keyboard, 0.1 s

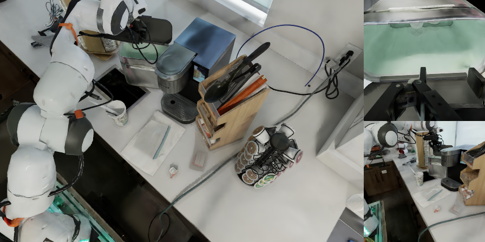R -207 774 802, 4 96 27, -97 -2 23, 58. Camera 1056, 0 89 46, 100 0 0

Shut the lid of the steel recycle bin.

> d3 r4 w4 i1 e4 j1
